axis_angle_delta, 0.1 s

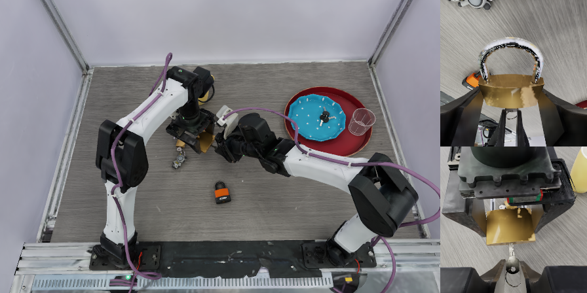R 295 28 126, 48 72 -50, 83 -56 -2, 19. L 326 81 117, -2 2 -100, 86 -50 -3, 67. Camera -173 7 954, 49 2 -87, -1 -100 -3

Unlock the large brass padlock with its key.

right position: 0.0 0.0 0.0; rotation: 0.78 -0.31 0.55 0.1; gripper: 1.3
left position: -0.3 -0.6 0.0; rotation: -0.77 -0.13 -0.62 0.5; gripper: 2.6
